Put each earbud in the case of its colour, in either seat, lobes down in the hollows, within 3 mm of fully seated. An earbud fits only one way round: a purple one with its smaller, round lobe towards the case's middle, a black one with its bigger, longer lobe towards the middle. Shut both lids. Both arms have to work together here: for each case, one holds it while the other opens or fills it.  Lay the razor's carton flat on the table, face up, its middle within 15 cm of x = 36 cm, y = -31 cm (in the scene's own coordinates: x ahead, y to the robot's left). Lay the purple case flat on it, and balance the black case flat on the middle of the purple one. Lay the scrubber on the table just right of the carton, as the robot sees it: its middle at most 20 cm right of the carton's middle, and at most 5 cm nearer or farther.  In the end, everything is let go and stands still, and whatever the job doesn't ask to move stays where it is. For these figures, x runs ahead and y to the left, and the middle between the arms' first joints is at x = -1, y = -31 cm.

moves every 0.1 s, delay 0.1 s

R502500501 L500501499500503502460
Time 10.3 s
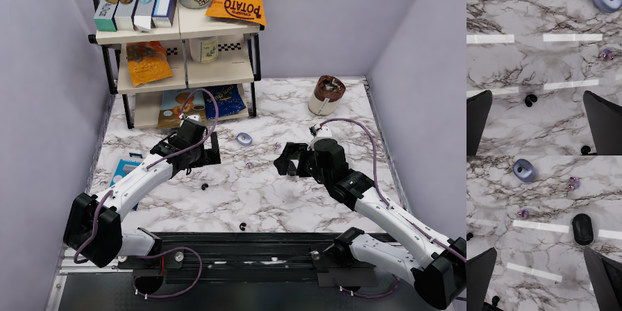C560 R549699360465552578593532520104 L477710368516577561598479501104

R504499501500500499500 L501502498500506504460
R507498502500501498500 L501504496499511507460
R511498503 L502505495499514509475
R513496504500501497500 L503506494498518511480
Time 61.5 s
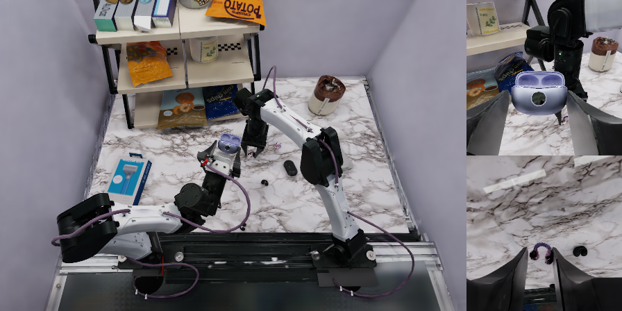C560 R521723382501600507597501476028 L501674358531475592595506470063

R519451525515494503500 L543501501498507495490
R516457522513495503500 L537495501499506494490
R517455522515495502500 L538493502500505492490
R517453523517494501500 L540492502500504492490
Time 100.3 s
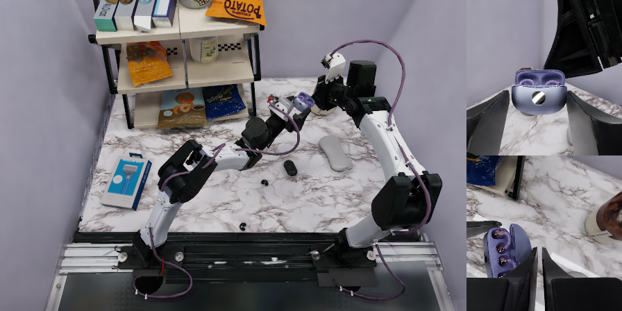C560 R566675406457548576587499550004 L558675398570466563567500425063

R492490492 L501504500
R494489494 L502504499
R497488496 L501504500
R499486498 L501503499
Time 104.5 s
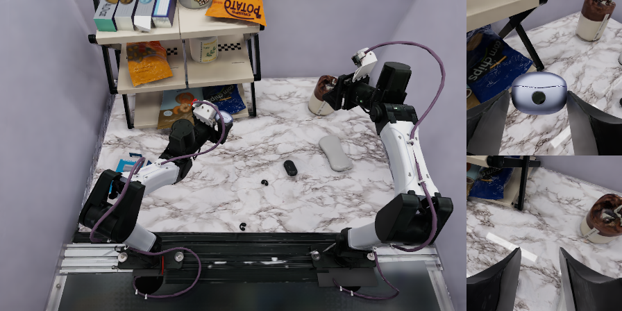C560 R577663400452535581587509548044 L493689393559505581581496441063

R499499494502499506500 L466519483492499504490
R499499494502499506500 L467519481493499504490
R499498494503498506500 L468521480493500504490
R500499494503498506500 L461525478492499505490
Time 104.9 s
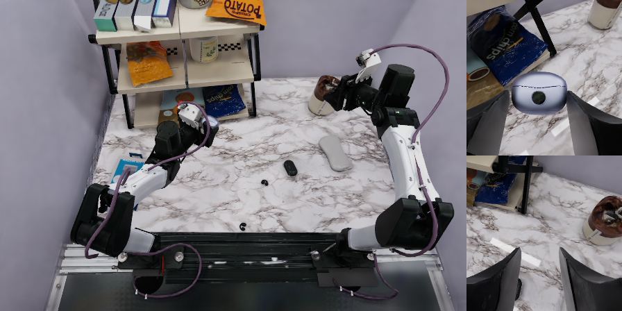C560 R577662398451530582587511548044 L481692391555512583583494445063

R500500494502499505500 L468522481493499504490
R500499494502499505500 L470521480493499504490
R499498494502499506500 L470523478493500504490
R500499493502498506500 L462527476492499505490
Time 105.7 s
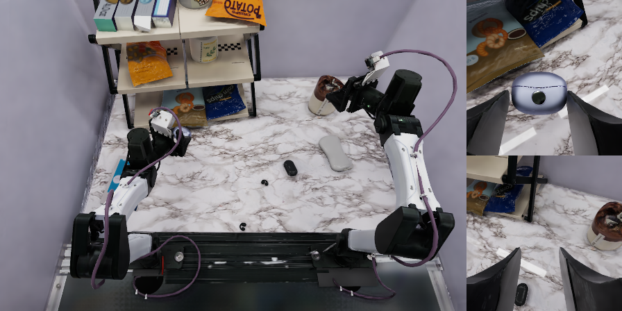C560 R577658396449522583586516548044 L458699385545523586589495455063

R499500494502499505500 L473525477492500503490
R500499494502499505500 L475526476493500503490
R501500495502499506500 L476527474492501503490
R501500494502499506500 L469529473492499503490
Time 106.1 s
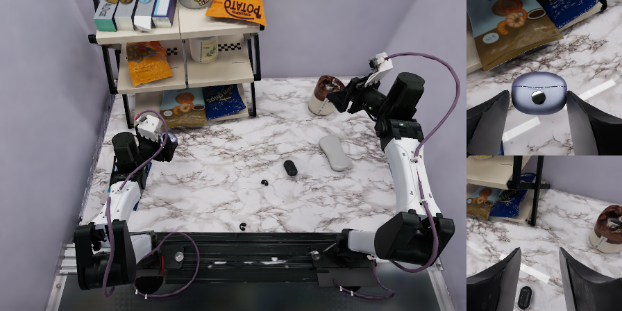C560 R577656394449518584586518548044 L446703381539529587592496460063

R500502495502499505500 L476524476493500502490
R500501494502498505500 L478525475493500502490
R500500494502498505500 L479527474493501501490
R501500493502499506500 L473528471493499502490
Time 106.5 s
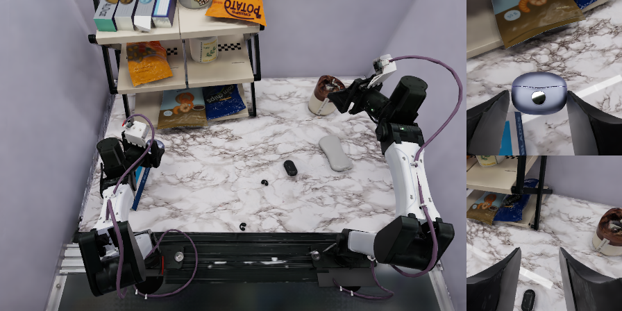C560 R577654393448513585585520549044 L434706377533534588594498466063

R500501494502499505500 L480526475493500501490
R500501494502499505500 L482525474493501501490
R500500494502499505500 L482525473494501500490
R501501494502499506500 L476526472494500500490
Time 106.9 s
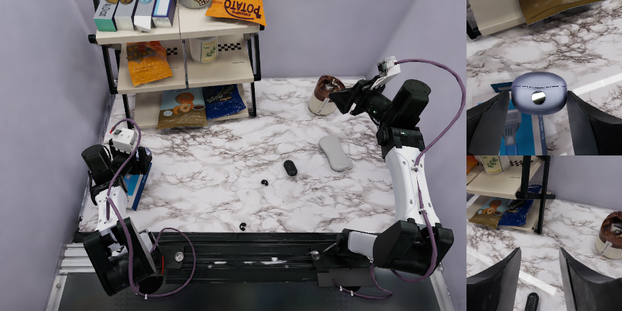C560 R577652391448509585584522549044 L423710372526539588596499472063

R501502495501499505500 L483524476494500500490
R501502495501499505500 L490523478494502499490
R501503496501499504500 L495519481495503498490
R501505496500499504500 L494516482497502498490
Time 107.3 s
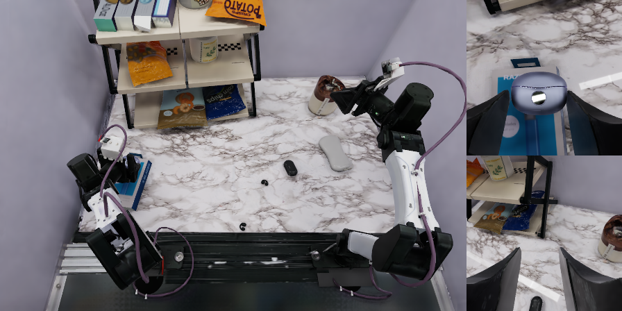C560 R578650389448505585584524549044 L414715366520543588598501478063

R501506497500499503500 L495514485497502498490
R501506498500499503500 L499511488498503498490
R501507498 L501509490499504498490
R501508498 L502507491499503497490
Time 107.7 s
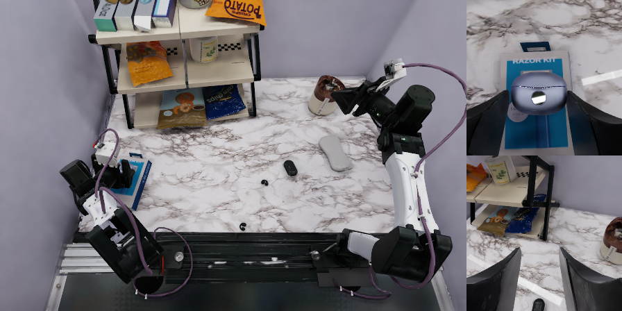C560 R578649389448502585583525550044 L410718363517546587598501480063

R501507498 L502505492500503497490
R501508498 L502504493500503497490
R501508498499499502500 L502504494500503497490
R502509498 L503503495500503497490
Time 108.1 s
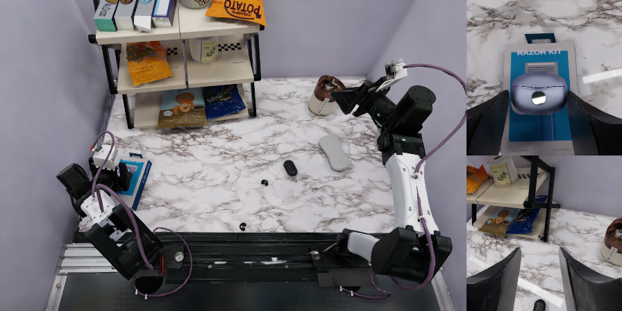C560 R577649388448502585583525550044 L407720361515547587598501482063

R502509499 L506501497501504497490
R502510499 L507499498501504497490
R501510500 L508499499501504497490
R501509500 L508499499501504497490
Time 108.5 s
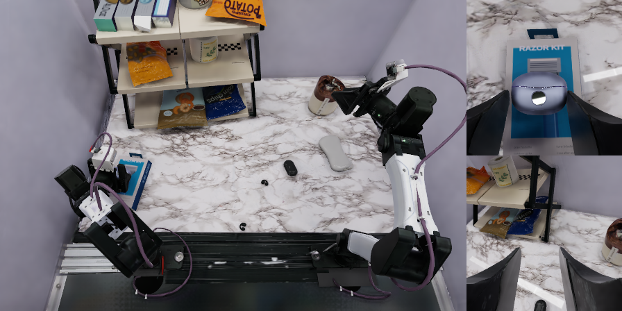C560 R578650388448501585582526550044 L407720360515548586598502482063

R500505500 L508499499501504497490
L507499499501503497490
L505499499501502498490
L503499500
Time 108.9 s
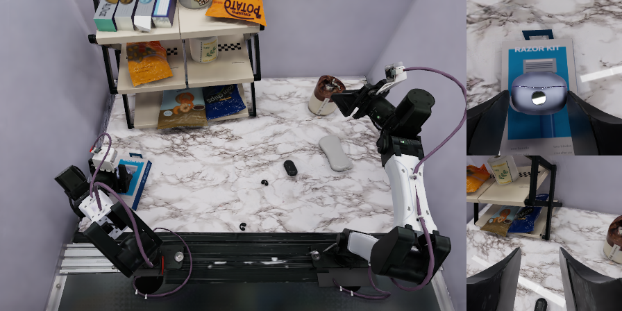C560 R578651388447501585582527551044 L408720360519547586598500479063

hold
hold
hold
hold
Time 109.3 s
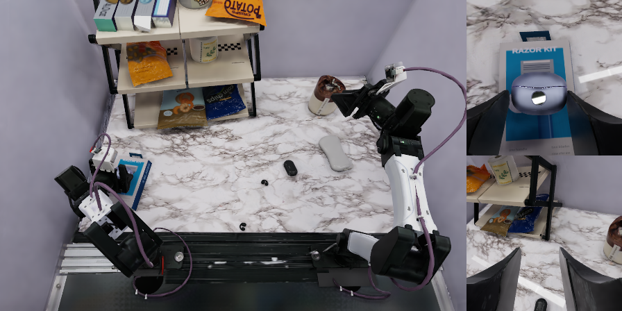C560 R578651388447501585582527551044 L409720360520546586598499478063

L500507500
L500512499
L500513499
L501516499
L503518497
L503519497
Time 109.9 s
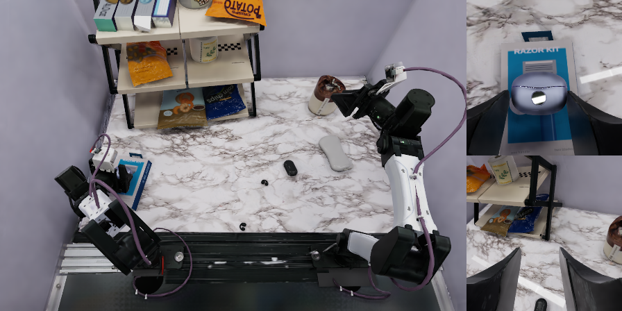C560 R578651388447501585582527551044 L408721361519546587598500478063

L503516497
L503515497
L503515497
L503515497
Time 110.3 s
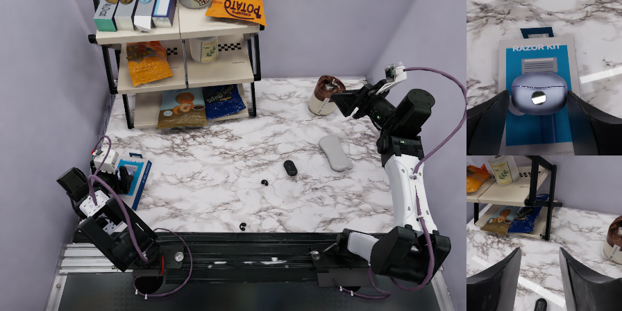C560 R578651388447501585582527551044 L408724361519546587598500478063

L504515497
L503513497
L504512496
L504511496
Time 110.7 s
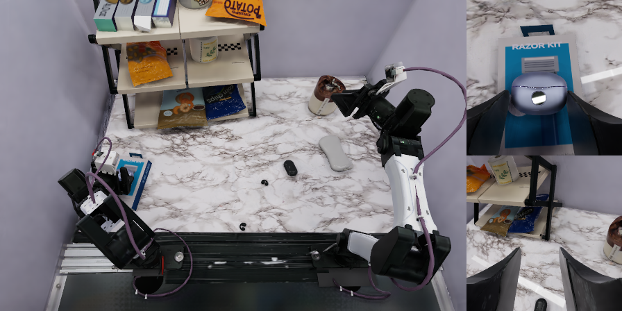C560 R578651388447501585582527551044 L408725361519546587598500478063

L505510496
L504510496
L505510496
L504509496
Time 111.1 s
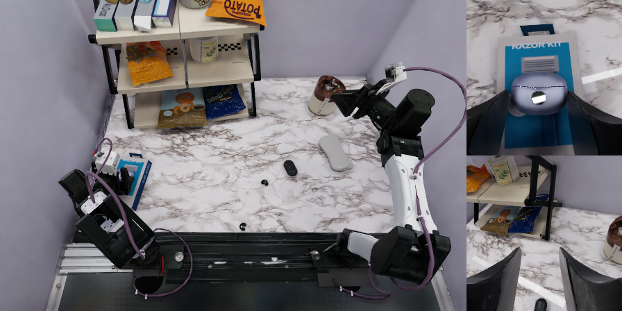C560 R578651388447501585582527551044 L408726361519546587598500478063

L502505498
L501502499
L501502499
L501502499
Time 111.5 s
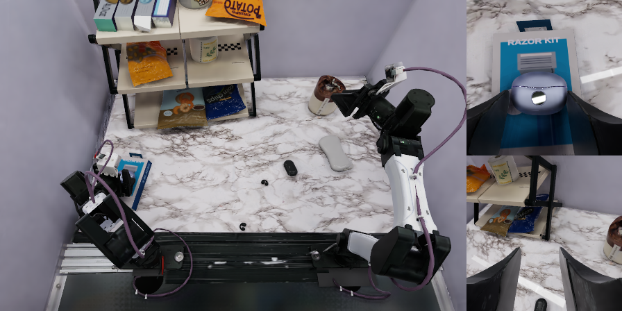C560 R578651388447501585582527551044 L409727360519546587598500478063

L501502499
L501502499
L501502499
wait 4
L500501499499500499523
L500501499499500499523
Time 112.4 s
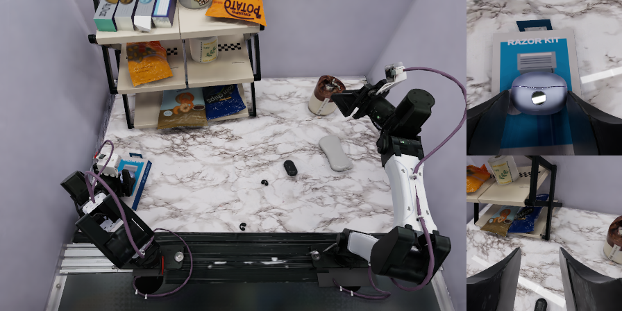C560 R578651388447501585582527551044 L409727360519546587598500478063

L500501499499500499522
hold
hold
L499498501
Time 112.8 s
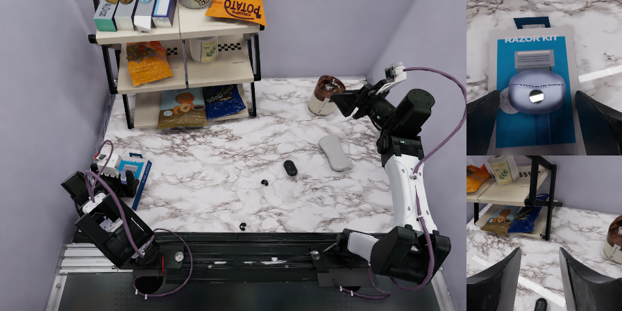C560 R578651388447502585582527551044 L409728360520547586598498478085

L498498501
L498498501
L498498501
L498490501
L498483501
L498470502
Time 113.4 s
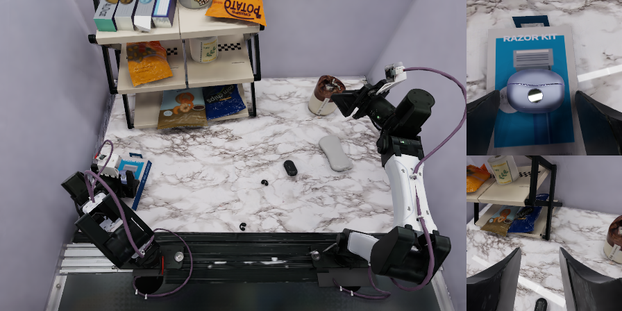C560 R578651388447502585582527551044 L410728359521547586598497478085

L496458503502500502500
L496460504499502506500
L498469503494505508500
L499483501488509511460
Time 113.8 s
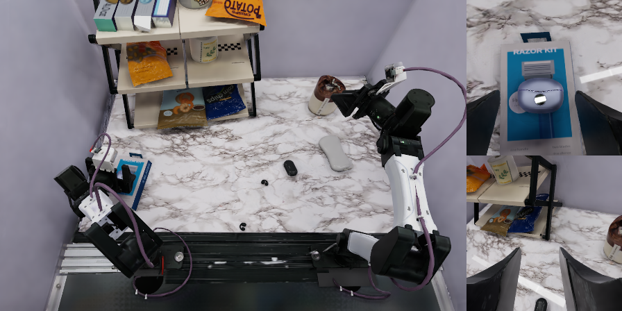C560 R578651388447502585582527551044 L408717361519547586597502477085

L500492500485512514460
L497499497482513517460
L496504495481514518479
L492505493480515519484
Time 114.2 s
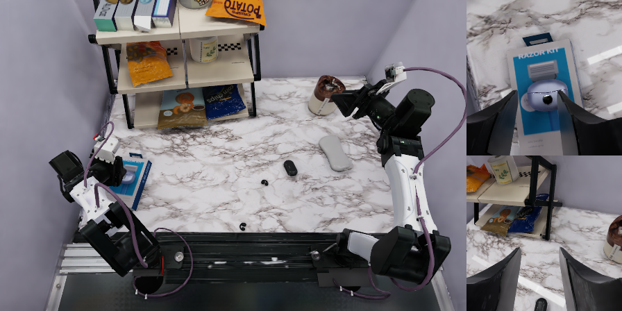C560 R578651388447502585582527551044 L408714362522561576593510464032

L489505492480516519494
L487504490480517519500
L486504489481517519500
L485504488481518519500
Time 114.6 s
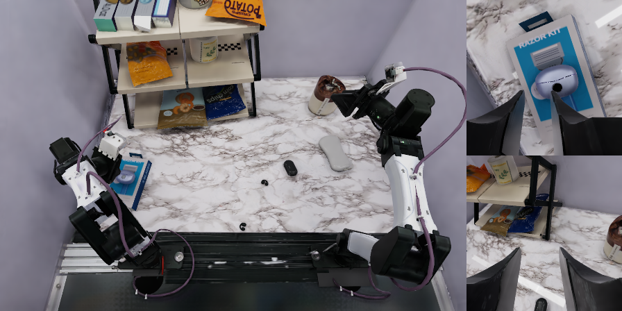C560 R578651388447502585582527551044 L404715361522576561584517448026

L484504487480518519500
L482504487480519519500
L481504487480519518500
L480506487480519518500
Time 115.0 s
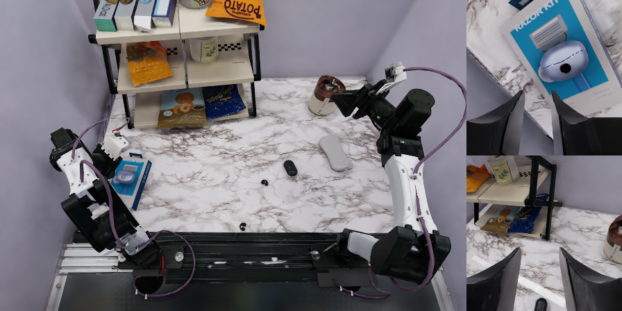C560 R578651388447502585582527551044 L399717359518588543570519432026

L479508487480520517500
L479511488480520517500
L478512489479520517500
L479511491480520516500
